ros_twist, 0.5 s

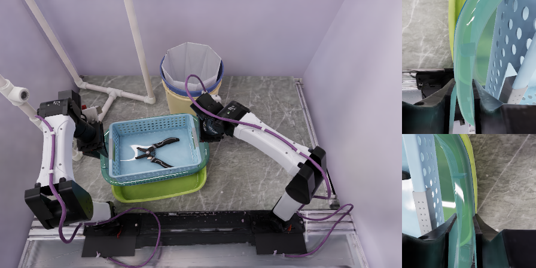R 259 -31 194, 43 19 -88, 13 -98 -15, 19. L 203 321 191, 13 -18 -98, 16 -97 20, 19. Camera -170 16 954, 51 -4 -86, -2 -100 3

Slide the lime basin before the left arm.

right_twist: {linear: {x: 0.009, y: -0.129, z: 0.001}, angular: {x: 0.00, y: 0.00, z: 0.08}}
right_gripper: {position: 0.000}
left_twist: {linear: {x: -0.010, y: -0.133, z: 0.003}, angular: {x: 0.01, y: -0.02, z: 0.08}}
left_gripper: {position: 0.000}
